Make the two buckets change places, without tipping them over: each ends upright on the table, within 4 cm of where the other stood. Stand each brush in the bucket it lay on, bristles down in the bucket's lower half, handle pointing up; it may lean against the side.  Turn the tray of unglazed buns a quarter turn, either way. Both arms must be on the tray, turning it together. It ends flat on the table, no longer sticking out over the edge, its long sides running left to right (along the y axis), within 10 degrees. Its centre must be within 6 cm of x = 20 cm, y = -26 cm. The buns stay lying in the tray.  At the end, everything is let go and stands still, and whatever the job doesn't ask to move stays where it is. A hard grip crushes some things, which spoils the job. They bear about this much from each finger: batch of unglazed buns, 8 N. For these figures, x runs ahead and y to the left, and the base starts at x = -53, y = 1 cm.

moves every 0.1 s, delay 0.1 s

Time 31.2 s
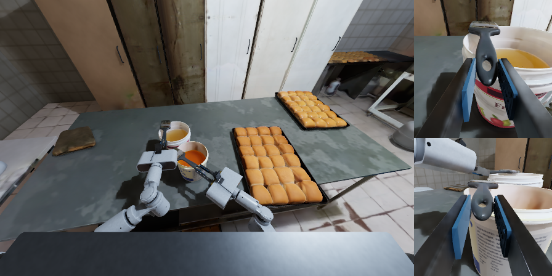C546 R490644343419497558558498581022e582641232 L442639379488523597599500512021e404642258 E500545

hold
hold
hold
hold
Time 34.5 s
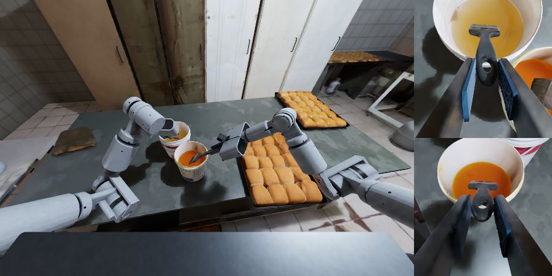C546 R505630357438575523535500594021e601608304 L451628378502588548600501495021e421607303 E500545

R491503504496497488490 L498505509489503501490
R493503503497498490490 L500505507491502500490
R494503502497499492490 L501505506492501500490
R494504502497499493490 L501505506493502501490e491477512
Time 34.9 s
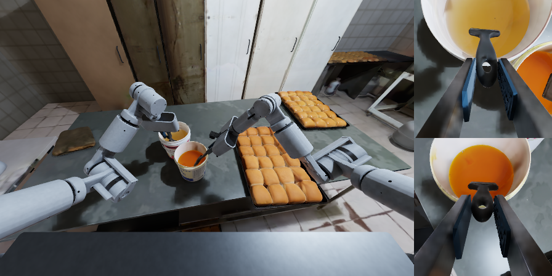C546 R502632359452586517532500595021e590596310 L450631381502594533600501491021e418596310 E500545

R495505501498499494490 L501504505494502501490e488478512
R495504501498499494490 L499504505495501501490
R496505501498499495490 L500504505496500500490
R496503501499499497490 L501503503497500500490
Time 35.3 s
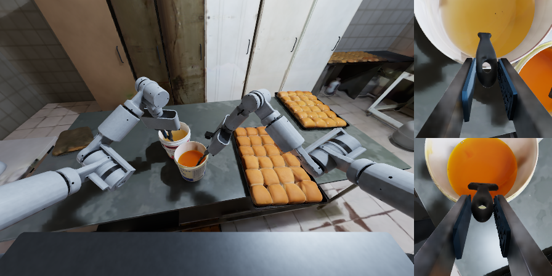C546 R500634359459590513530500595021e583590312 L450634383501597524599501489021e416587314 E500545

R498503501499500497490 L501502502497501500490e496487505
R498503501499500497490 L501503502e494486505
R497503500 L499503502498500501490
R498503500500500498490 L500503502
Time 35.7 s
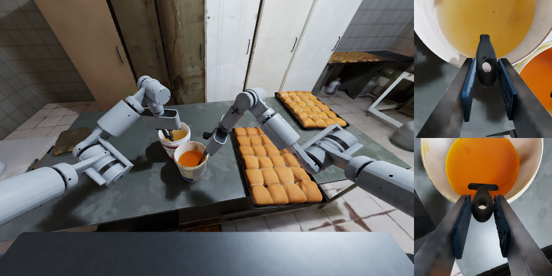C546 R499636360463592511530500595021e579587312 L450635384502598520599501488020e415583316 E500545

R498503500500500497490 L501501502498500500490
R498503501 L501502501
R498502501499499499490e498491502 L501501501498500500490
R499502500499500498490e498491502 L501502501e497489503
